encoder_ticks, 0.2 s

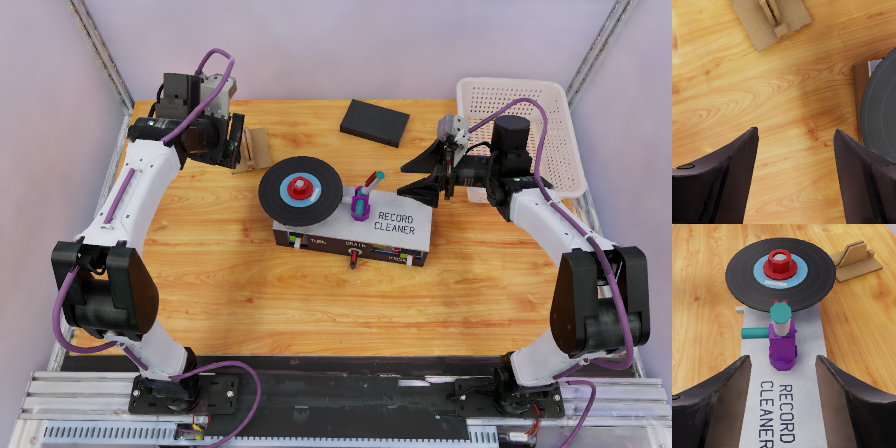R joints 7 90 59 5 -72 -24, 355 -107 232, 17 98 -13, 98 -17 -2, 49. L joints -5 94 86 -40 8 8, 425 246 217, 64 -20 -74, -29 -96 1, 58. Camera -171 17 974, 50 1 -87, 1 -100 0
2123,3067,2723,2104,1229,1778,49,1986,3118,3031,1591,2143,2143,58

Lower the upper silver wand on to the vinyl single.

2123,3071,2733,2095,1219,1768,50,1986,3121,3036,1585,2142,2140,58
